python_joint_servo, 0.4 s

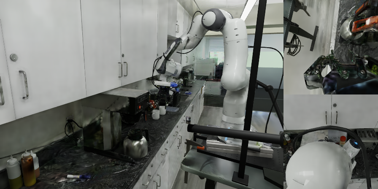R joints -10 8 -4 -138 26 139 38, 466 -71 323, -1 29 -96, 96 26 7, 50. Camera -89 1089 699, 52 -83 -22, -85 -53 0
arm.servo_j([-0.181, 0.144, -0.068, -2.411, 0.455, 2.421, 0.665])
arm.gripper.move(0.050)

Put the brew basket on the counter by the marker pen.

arm.servo_j([-0.254, 0.223, -0.060, -2.386, 0.804, 2.301, 0.624])
